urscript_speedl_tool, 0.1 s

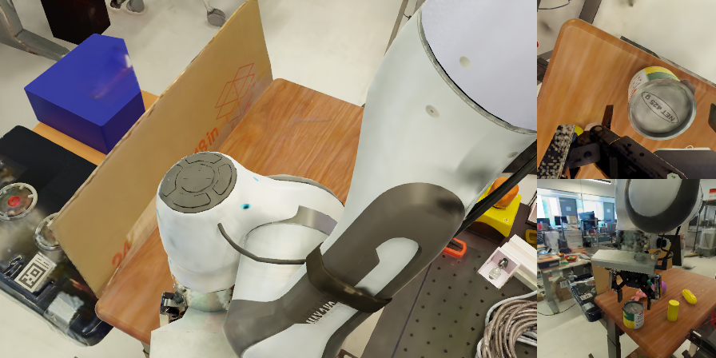R -59 734 315, 1 100 1, -100 1 2, 88. Camera 797, 0 78 63, 100 0 0

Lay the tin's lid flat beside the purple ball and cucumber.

speedl(in_tool([0.000, 0.000, 0.000, 0.00, 0.00, 0.00]), a=5)
rq_move(0)
